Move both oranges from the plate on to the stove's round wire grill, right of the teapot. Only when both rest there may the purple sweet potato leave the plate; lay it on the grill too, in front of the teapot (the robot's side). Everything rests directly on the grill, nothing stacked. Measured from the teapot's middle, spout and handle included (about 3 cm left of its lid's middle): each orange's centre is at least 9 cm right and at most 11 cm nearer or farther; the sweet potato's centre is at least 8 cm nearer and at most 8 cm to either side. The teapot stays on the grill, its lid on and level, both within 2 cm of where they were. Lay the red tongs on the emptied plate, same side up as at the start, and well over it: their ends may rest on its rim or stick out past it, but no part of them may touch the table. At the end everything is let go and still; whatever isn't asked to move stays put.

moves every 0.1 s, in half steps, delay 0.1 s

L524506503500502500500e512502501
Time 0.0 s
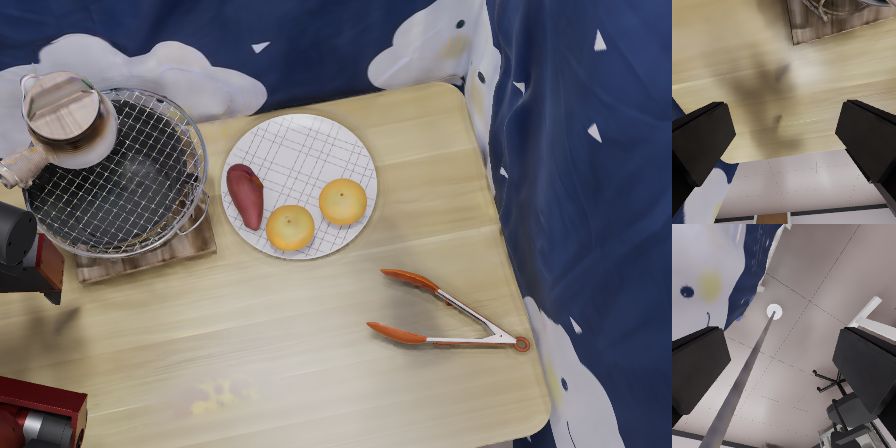C570 R617769315500600499575500566078e658736280 L399770322501600494600500503078e400747279

L584520509498506496500e540506502
L654530507496510494500e574510502
L702526498498514492500e598508502
L713512486501516490500e602502498
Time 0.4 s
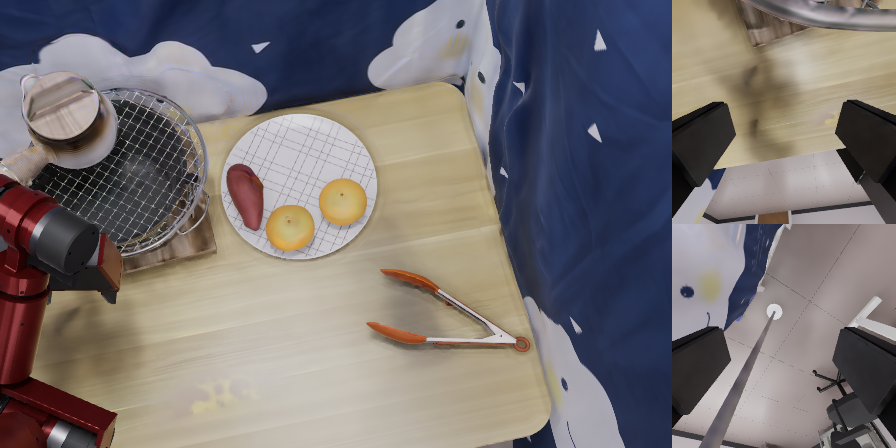C570 R617769315500600499575500566078e658736280 L422775323503600493600497499078e409748279

L684500479503512490500e588498495
L619494481502508492500e556496493
L545496491e522498497
L508500498
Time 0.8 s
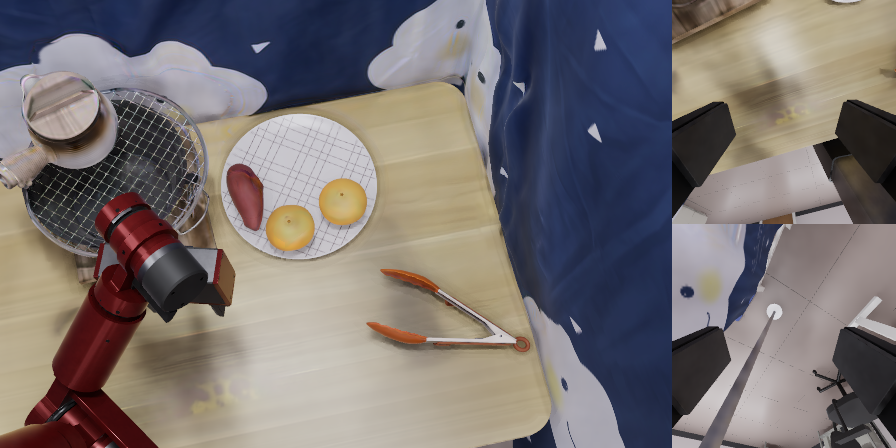C570 R617769315500600499575500566078e658736280 L454775320508599494599491492078e425748278

L502500500
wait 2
L506504504502498500500e502502498
L521516517506488504500e508502496
L538532534512478507500e516500497
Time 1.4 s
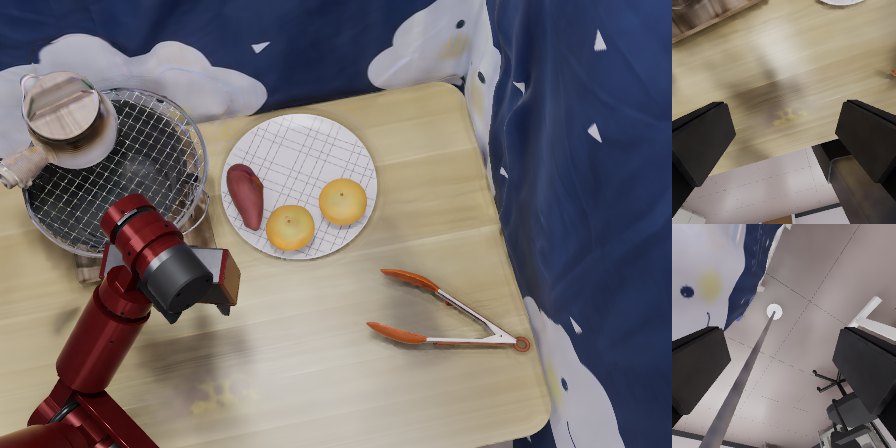C570 R617769315500600499575500566078e658736280 L456776321508600496599492494078e426748278

L553544549518472509500e522500495
L563550560523468509500e528498494
L568550564531470510500e533498492
L572546564536476508500e533498490
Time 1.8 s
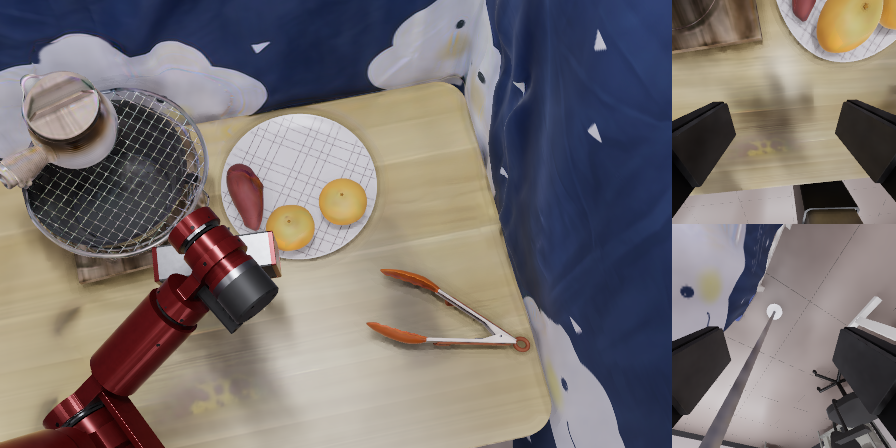C570 R617769315500600499575500566078e658736280 L467786333501599514599497516078e431748277

L575536562538482504500e533496492
L573526556538490502500e531496492
L568516542534496500500e525496491
L553510527524498499500e518496495
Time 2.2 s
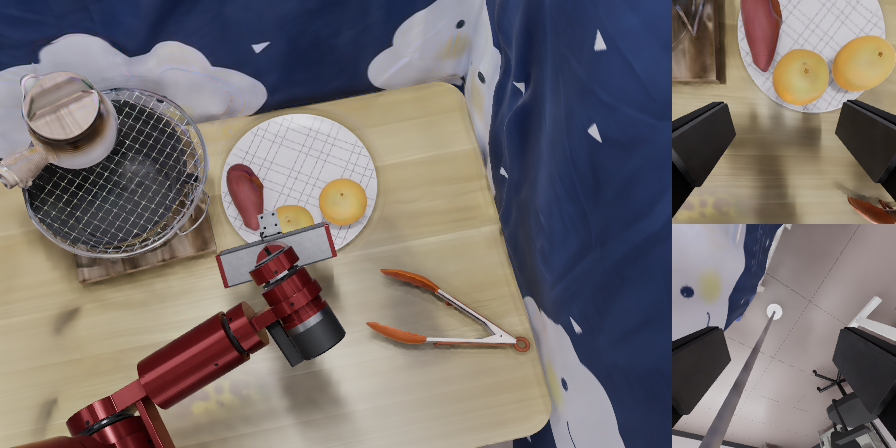C570 R617769315500600499575500566078e658736280 L483792347495591542596493527078e437747275

L533504514514500499500e512496497
L512500505e504500498
hold
hold
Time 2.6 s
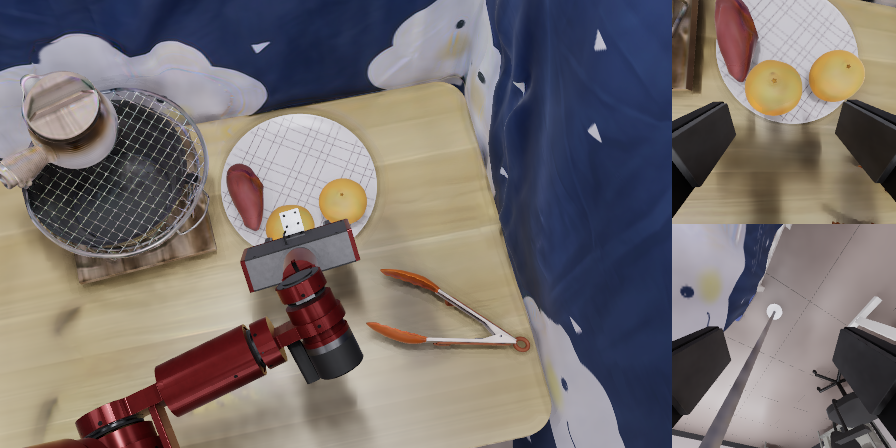C570 R617769315500600499575500566078e658736280 L489793350496586550596490527078e440747275

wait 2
L498512508500500502500e502496504
L489536523504496508500e507490510
L480550533505492512500e511484513
L481542525503496510500e509486513
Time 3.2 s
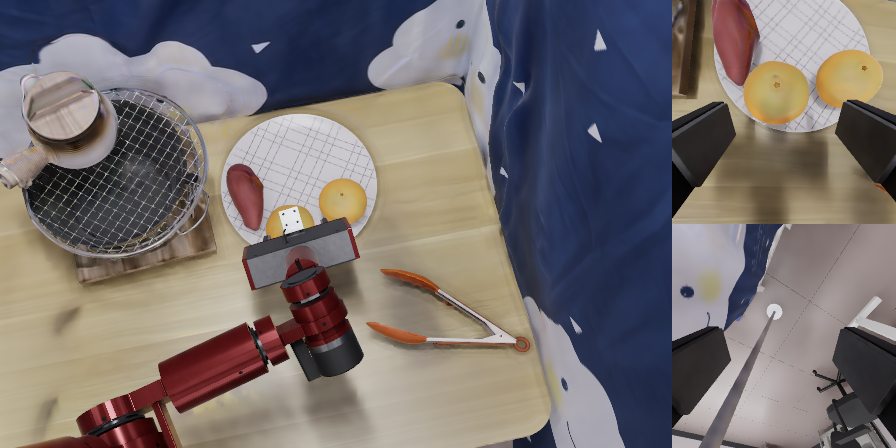C570 R617769315500600499575500566078e658736280 L487799353491585551596493529078e440746276

L491516510e504492506
hold
hold
hold
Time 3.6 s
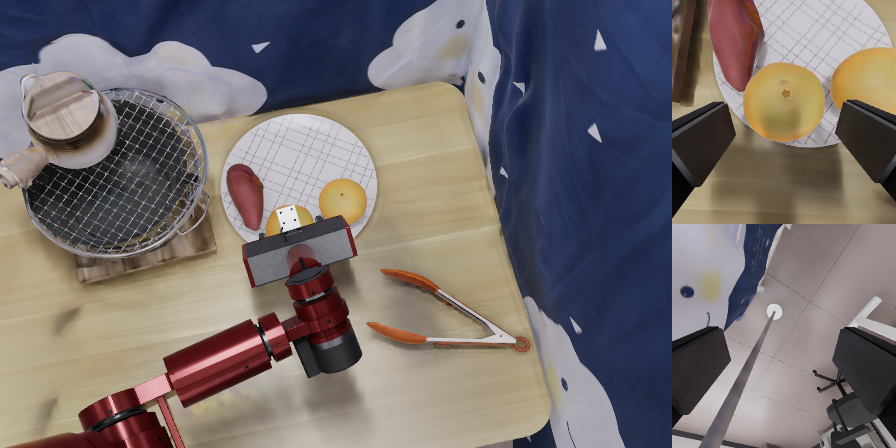C570 R617769315500600499575500566078e658736280 L486802355488585552595496529078e441744277

hold
L497510510e504494504
L495532526502498502500e507486512
L490548531504498502500e509480517
L491538525e505486512
L493516510e504494504
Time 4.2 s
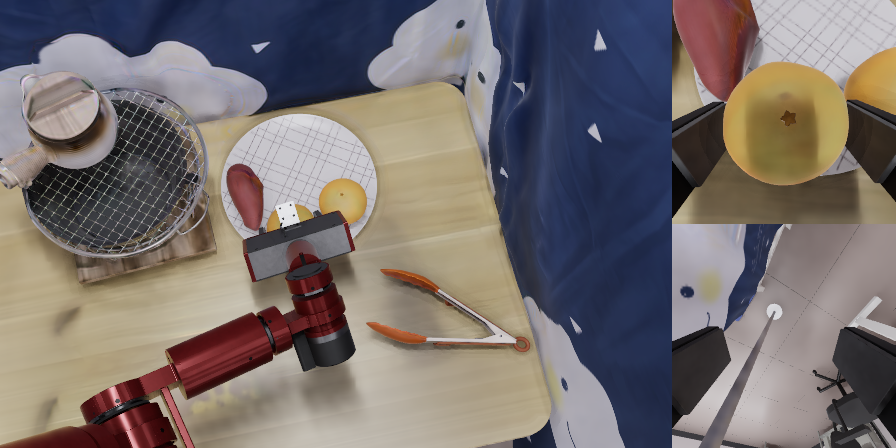C570 R617769315500600499575500566078e658736280 L484810360487584553595496530078e442742279

hold
hold
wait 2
L500500500500500500495
L500500500500500500495
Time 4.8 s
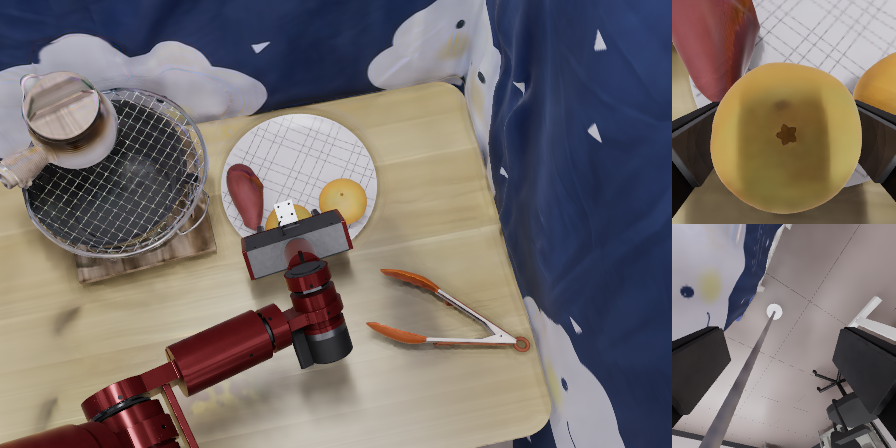C570 R617769315500600499575500566078e658736280 L484811361487583553595496530076e442741280

L500500500500500500491
L500500500500500500491
L500500500500500500491
L500500500500500500491
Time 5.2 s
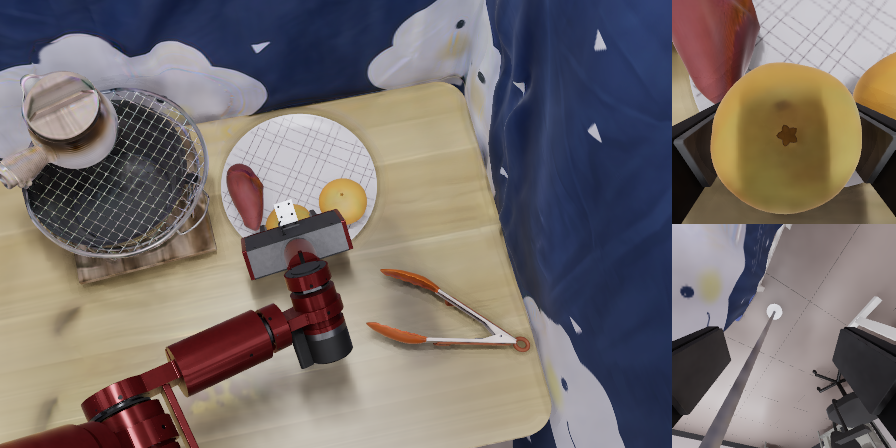C570 R617769315500600499575500566078e658736280 L484811361487583553595496530068e442741280

L500500500500500500491
L500500500500500500495
L500500500500500500495
L500500500500500500495
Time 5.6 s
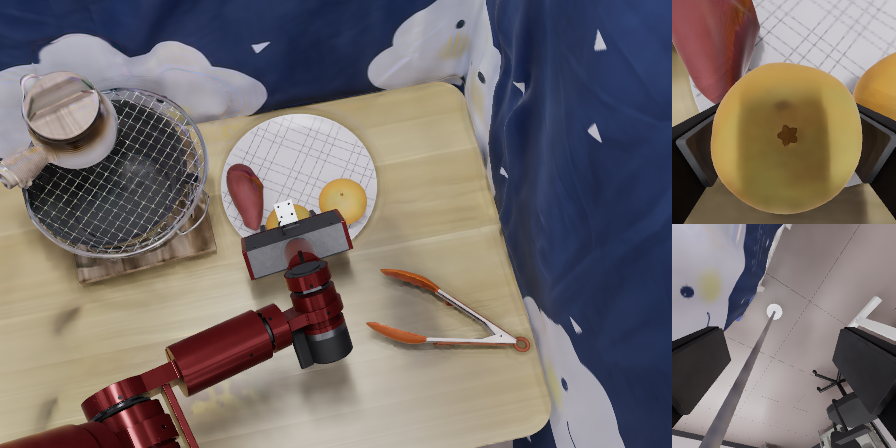C570 R617769315500600499575500566078e658736280 L484811361487583553595496530067e442741280

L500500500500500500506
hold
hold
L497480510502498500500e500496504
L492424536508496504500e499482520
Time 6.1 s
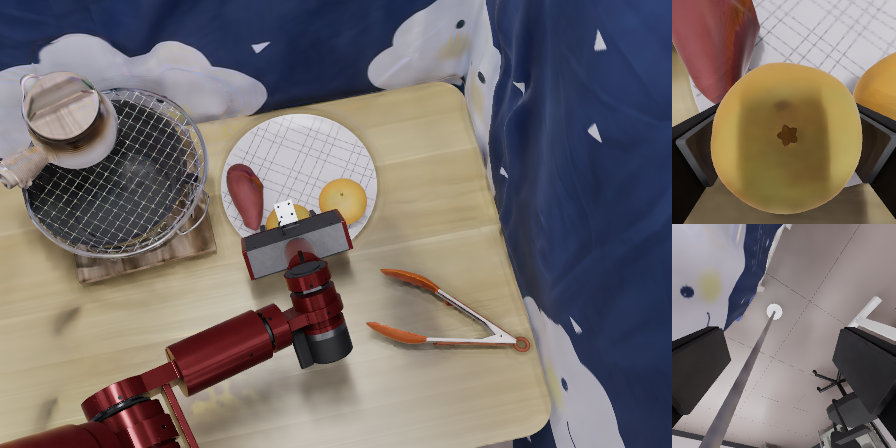C570 R617769315500600499575500566078e658736280 L484810361486583554595496530067e442740280

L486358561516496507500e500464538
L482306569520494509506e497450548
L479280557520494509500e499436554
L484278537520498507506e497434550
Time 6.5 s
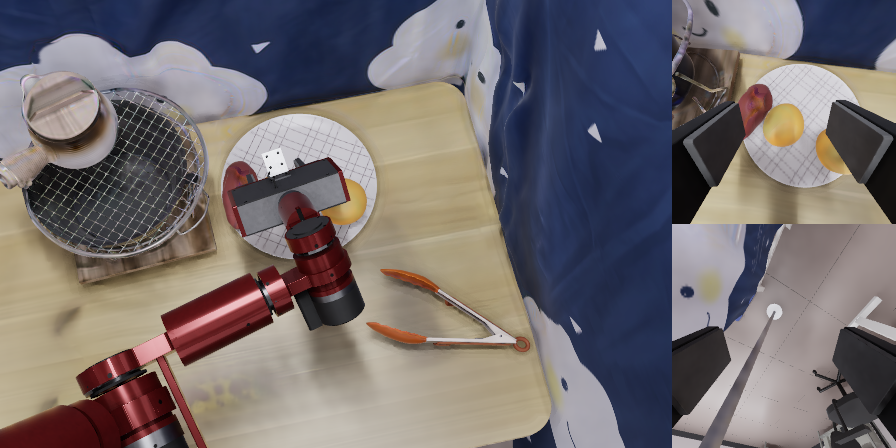C570 R617769315500600499575500566078e658736280 L480777372479576561594499534062e442734287

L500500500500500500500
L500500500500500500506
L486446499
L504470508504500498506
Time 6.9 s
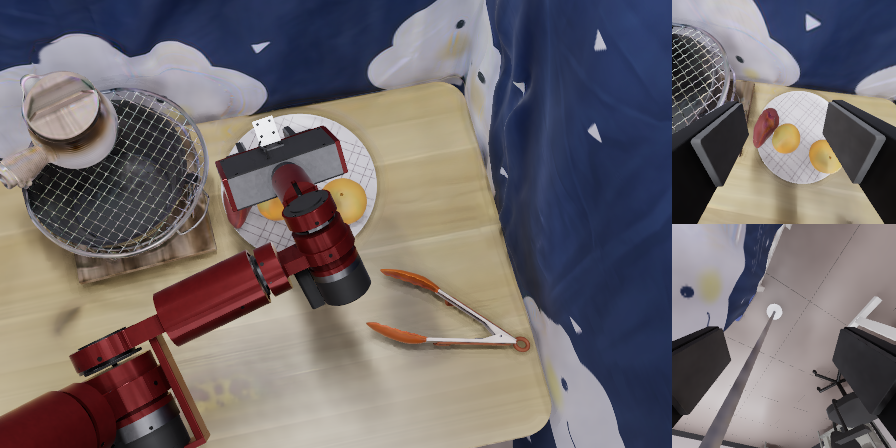C570 R617769315500600499575500566078e658736280 L478761374476573564594500535057e442728291

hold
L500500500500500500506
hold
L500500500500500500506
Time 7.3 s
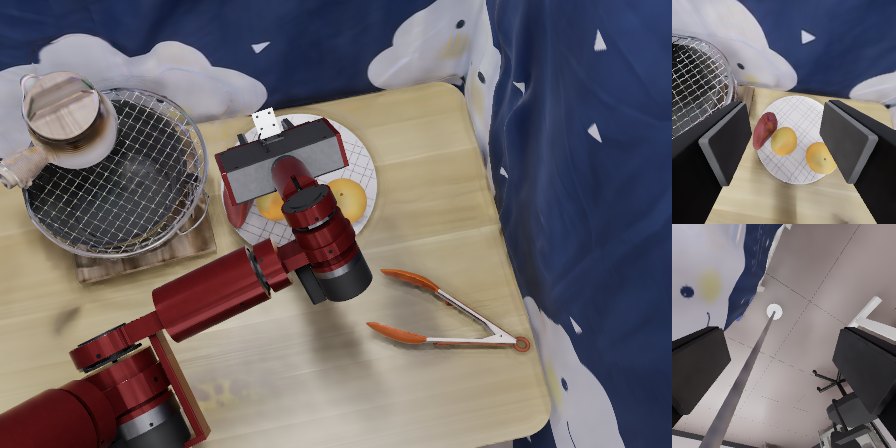C570 R617769315500600499575500566078e658736280 L478759375476573564594499535052e442727292

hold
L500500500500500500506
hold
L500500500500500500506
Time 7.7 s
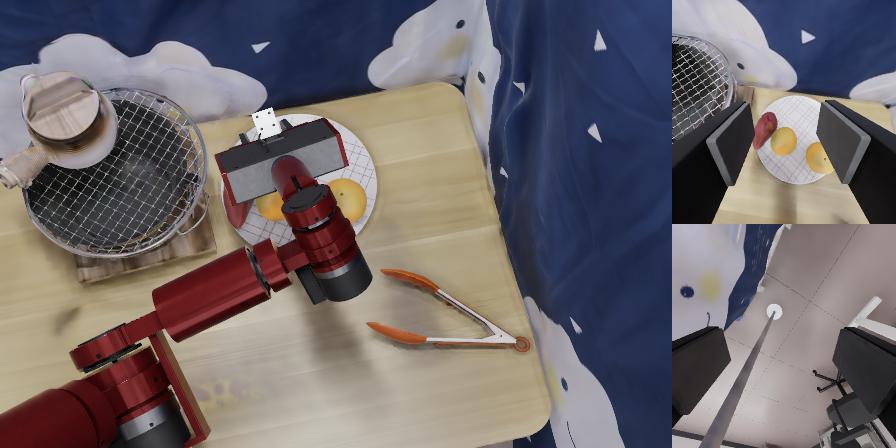C570 R617769315500600499575500566078e658736280 L478759375476573564594499535047e442727292

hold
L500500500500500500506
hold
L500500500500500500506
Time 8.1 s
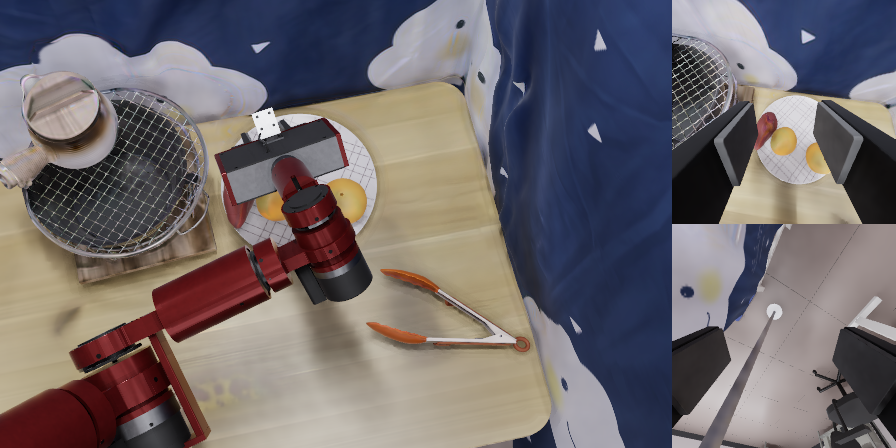C570 R617769315500600499575500566078e658736280 L478759375476573564594499535042e442727292

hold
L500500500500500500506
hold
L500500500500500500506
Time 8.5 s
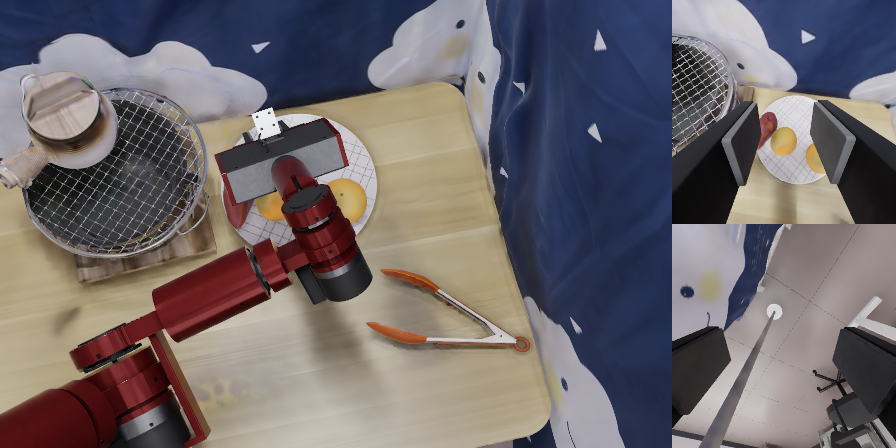C570 R617769315500600499575500566078e658736280 L478759375476573564594499535038e442727292

hold
L500500500500500500506
hold
L500500500500500500506
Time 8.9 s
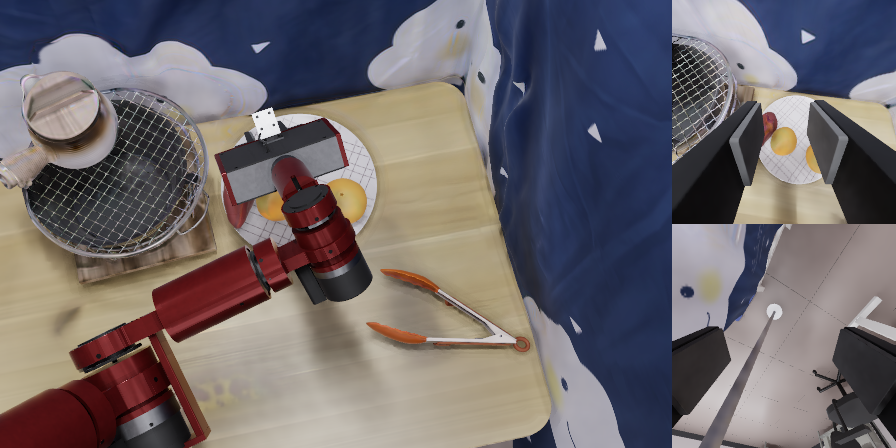C570 R617769315500600499575500566078e658736280 L478759375476573564594499535033e442727292

hold
L500500500500500500506
hold
L500500500500500500506
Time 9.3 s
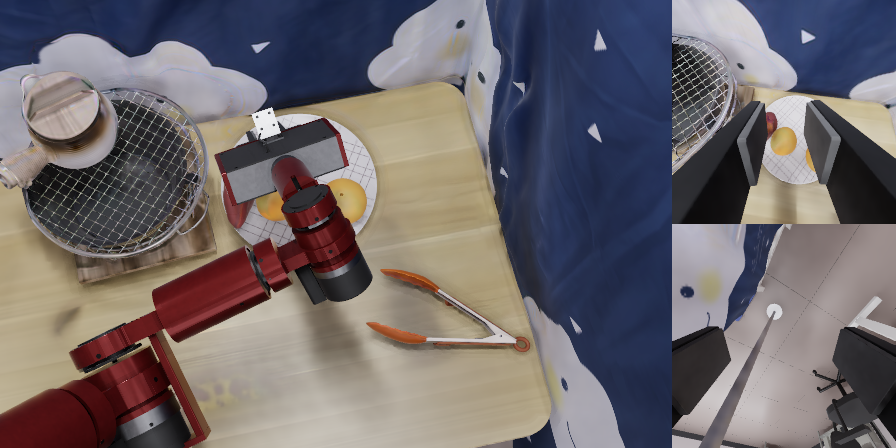C570 R617769315500600499575500566078e658736280 L478759375476573564594499535028e442727292

hold
L500500500500500500506
hold
L500500500500500500506
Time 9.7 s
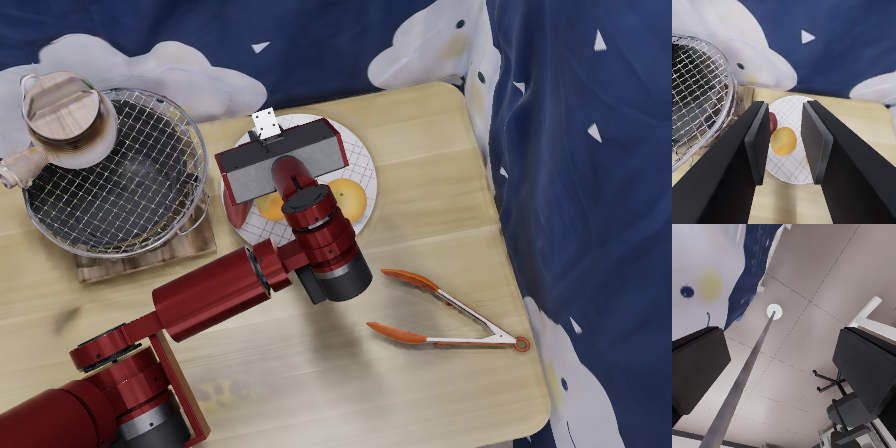C570 R617769315500600499575500566078e658736280 L478759375476573564594499535023e442727292

hold
L500500500500500500506
hold
L500500500500500500506
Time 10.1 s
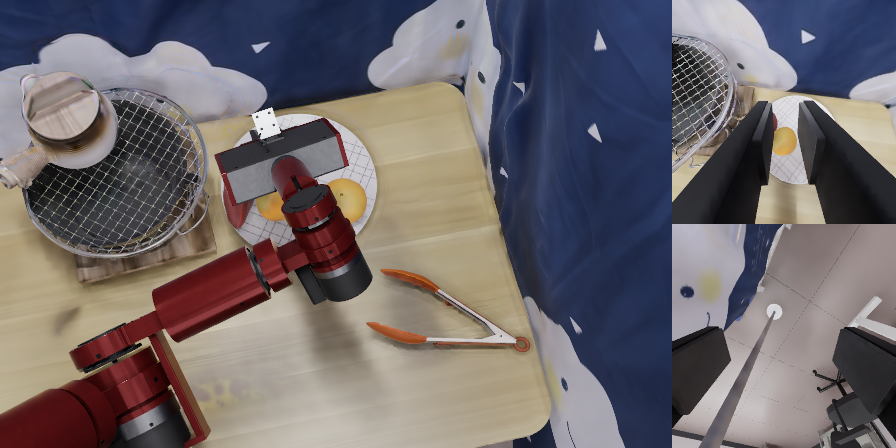C570 R617769315500600499575500566078e658736280 L478759375476573564594499535018e442727292

hold
L500500500500500500506
hold
L500500500500500500506
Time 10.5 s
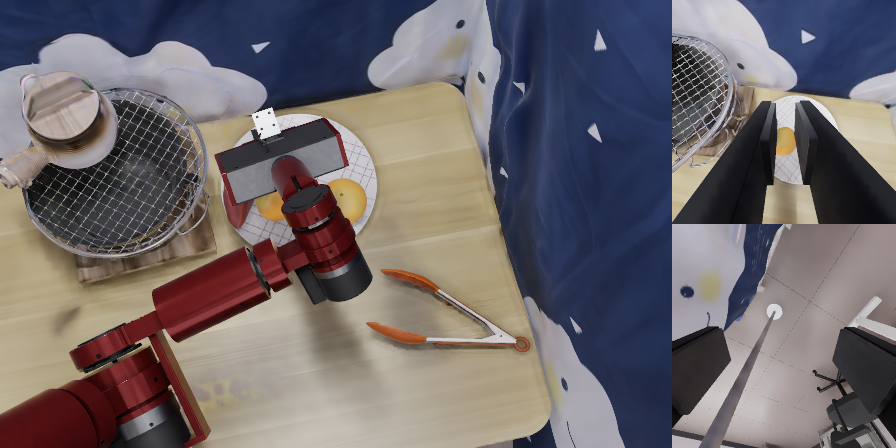C570 R617769315500600499575500566078e658736280 L478759375476573564594499535013e442727292

hold
L500500500500500500506
hold
L500500500500500500506
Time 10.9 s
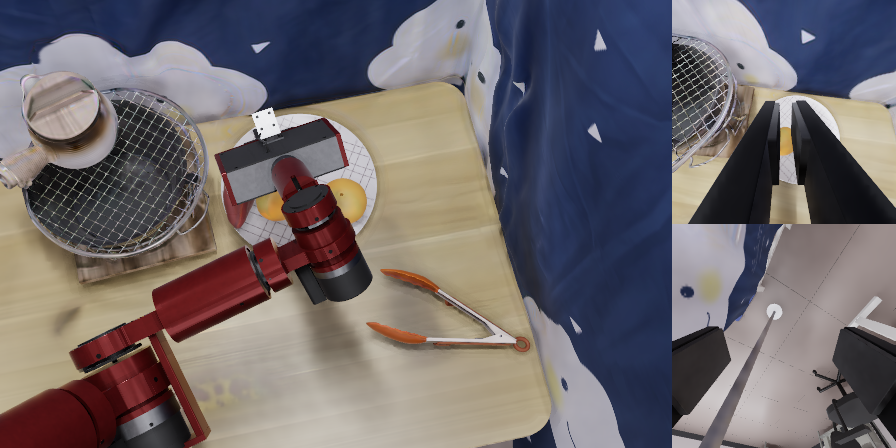C570 R617769315500600499575500566078e658736280 L478759375476573564594499535008e442727292

hold
L500500500500500500506
L500500500500500500540
L500500500500500500540
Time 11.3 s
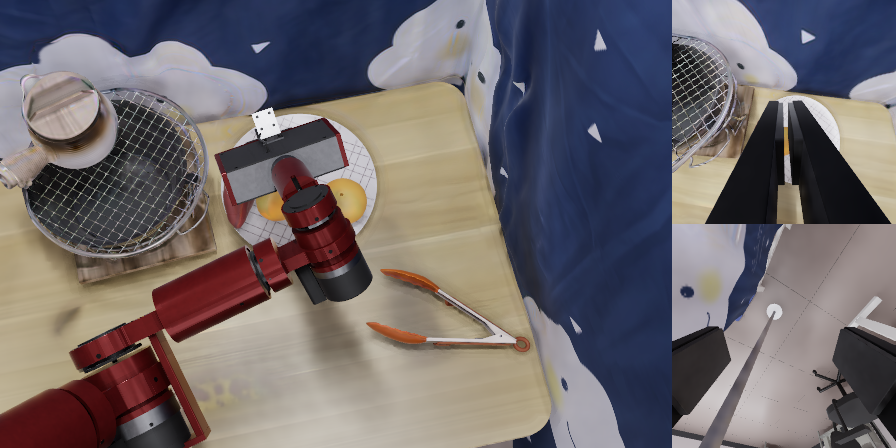C570 R617769315500600499575500566078e658736280 L478759375476573564594499535011e442727292

L500500500500500500540
L500500500500500500538
L500500500500500500523
hold
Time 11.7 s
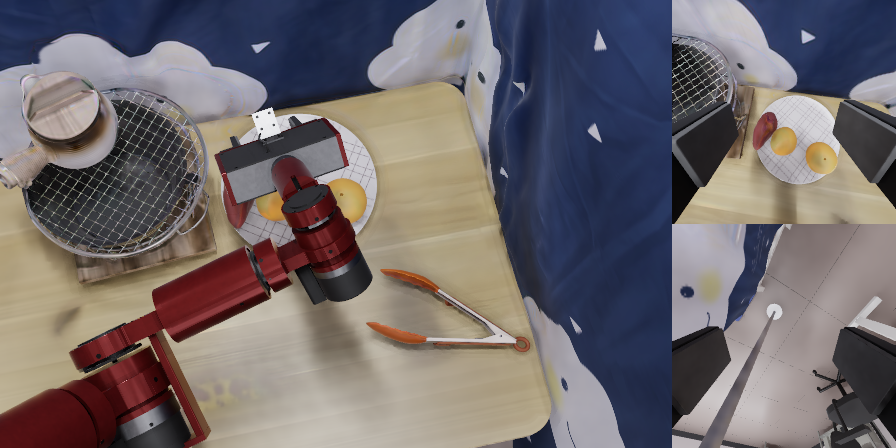C570 R617769315500600499575500566078e658736280 L478759375476573564594499535076e442727292

hold
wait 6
L500506500498498496500e498502500
L500526498497492488500e492506500
L498550496491482475500e484510501
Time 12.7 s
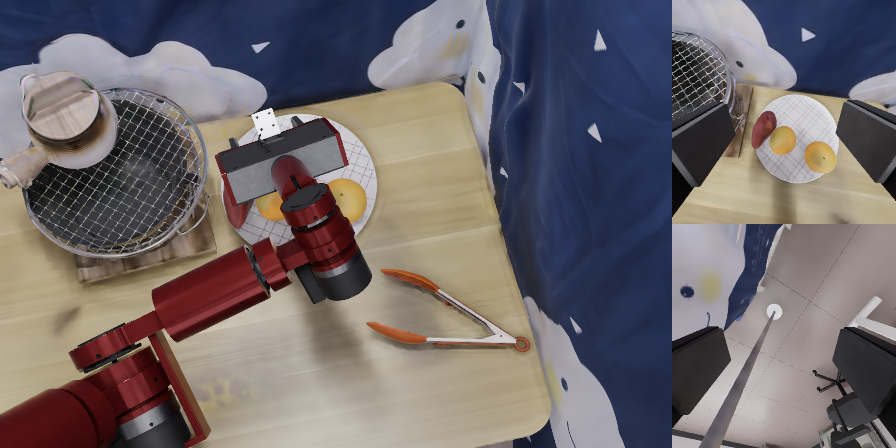C570 R617769315500600499575500566078e658736280 L478761375478574563593497537078e441727292

L494570492488474465500e478512503
L495580490486466457500e472516500
L495586486483460455500e472516500
L495582482481456455500e472514500
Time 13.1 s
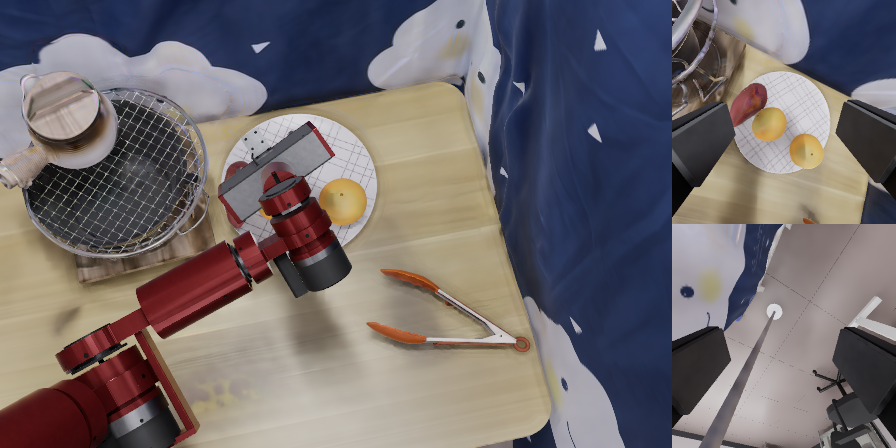C570 R617769315500600499575500566078e658736280 L479776373488585552578475558078e437730292

L497574482481454455500e470514500
L497566484480456459500e472514500
L495554486482460465500e476512499
L497538488488468473500e480510499
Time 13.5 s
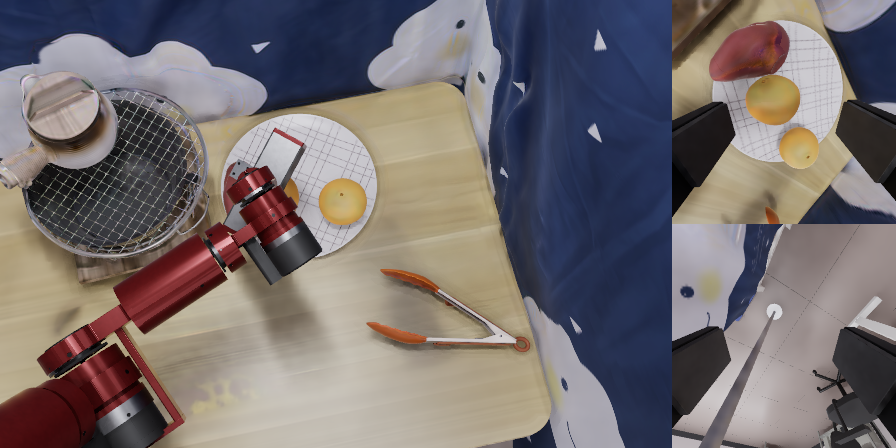C570 R617769315500600499575500566078e658736280 L479791369504593537543465583078e432732293

L496522494493482488500e488506499
L496508498496494496500e498500500
hold
hold
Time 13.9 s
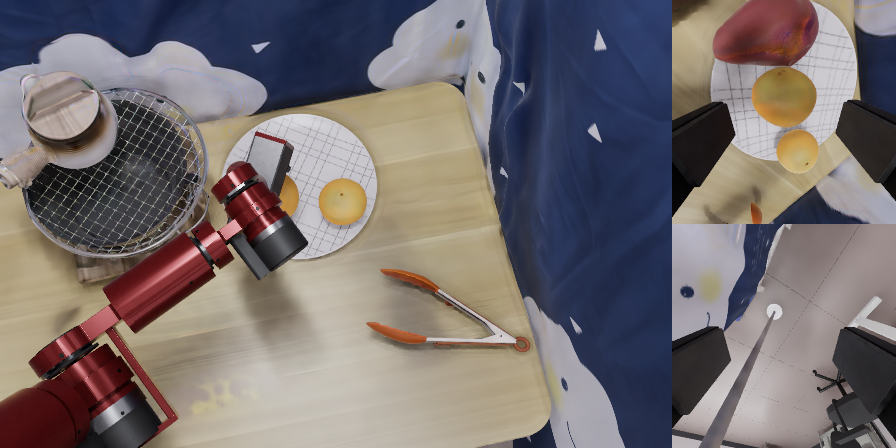C570 R617769315500600499575500566078e658736280 L478795368508594533530466589078e429733292

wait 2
L500512504498498498500
L500524508494496496500
L502522508494496496500
L502518508
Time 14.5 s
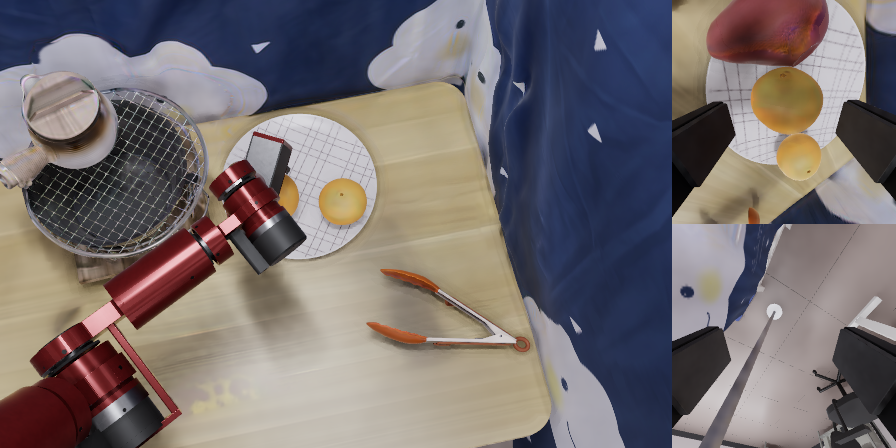C570 R617769315500600499575500566078e658736280 L478799369510595531527468591078e430732293

L502518508498498500500
L502516506
L502512506498498498500
L502514504
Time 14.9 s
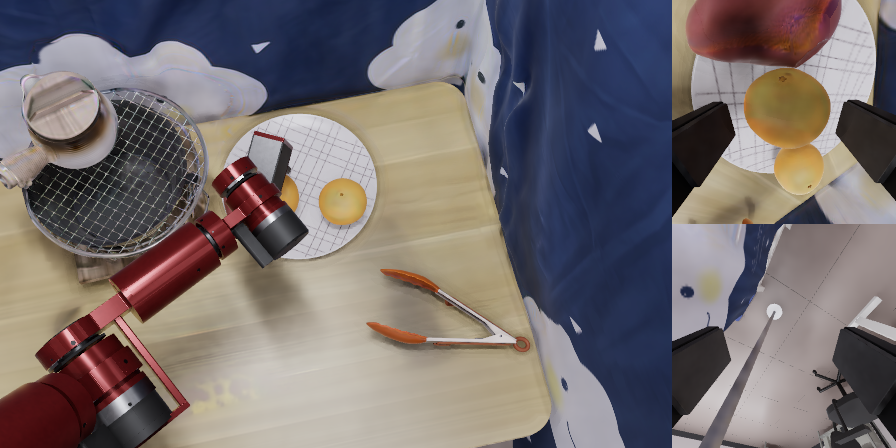C570 R617769315500600499575500566078e658736280 L478803370510595530526469592078e432729294

L502512504
L502510504
L502510504
L502508504
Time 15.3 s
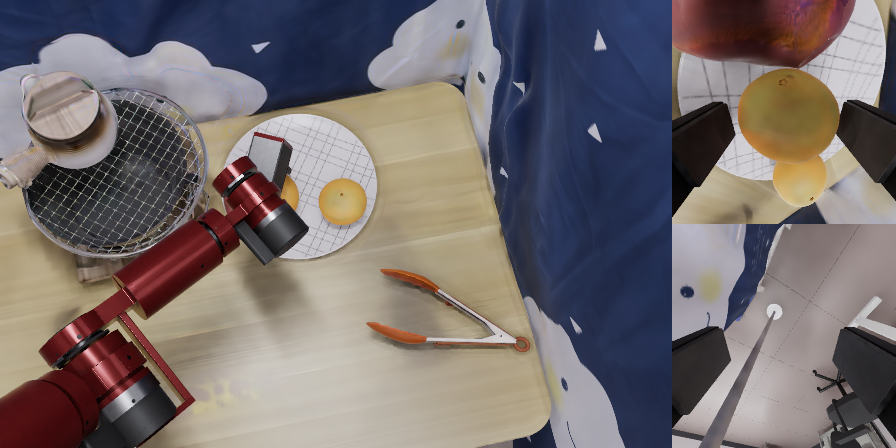C570 R617769315500600499575500566078e658736280 L479805371510595529525469592078e434728295

L502508502
L502506502
L502504502
L502504502
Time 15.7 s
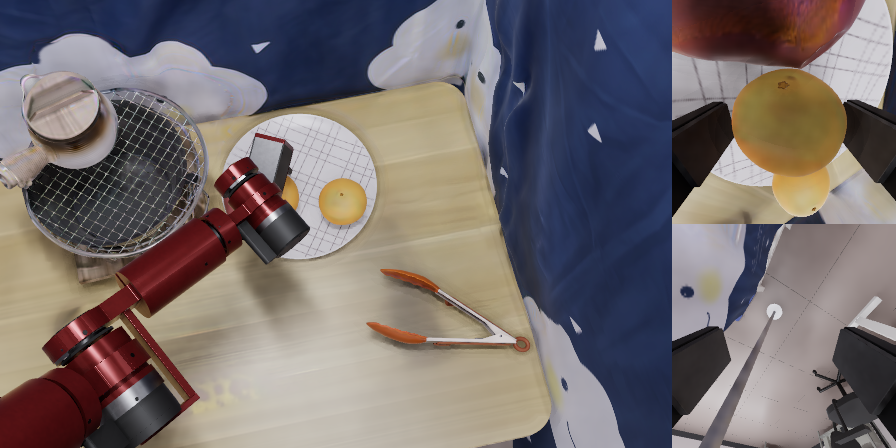C570 R617769315500600499575500566078e658736280 L479807372510595529525469592078e435726295

L502506502
L502504502
L502502502
L502504502
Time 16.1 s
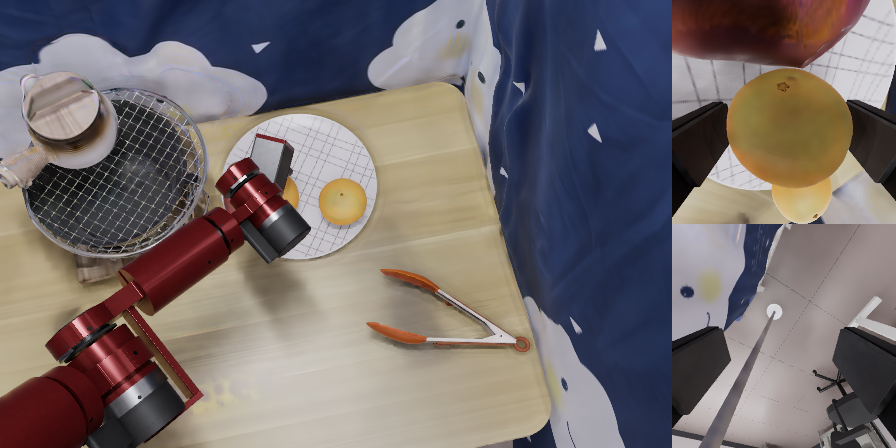C570 R617769315500600499575500566078e658736280 L479808372510595529525469592078e436724296

L502504502
L502502502
L502502502
L500504502
